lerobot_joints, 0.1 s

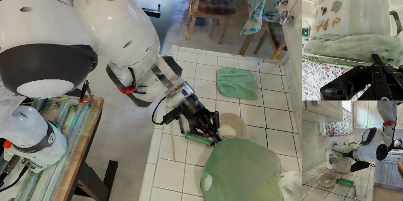R joints -15 32 43 -131 -112 97 151, 601 68 199, 71 -65 -28, 68 74 1, 0. Camera 427 -226 831, -9 55 -83, 99 16 0
{"j1.pos": -15.0, "j2.pos": 32.4, "j3.pos": 43.2, "j4.pos": -130.7, "j5.pos": -112.5, "j6.pos": 96.6, "j7.pos": 150.6, "grip.pos": 0}

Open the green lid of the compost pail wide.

{"j1.pos": -17.6, "j2.pos": 27.9, "j3.pos": 44.8, "j4.pos": -133.2, "j5.pos": -112.7, "j6.pos": 98.1, "j7.pos": 147.9, "grip.pos": 0}
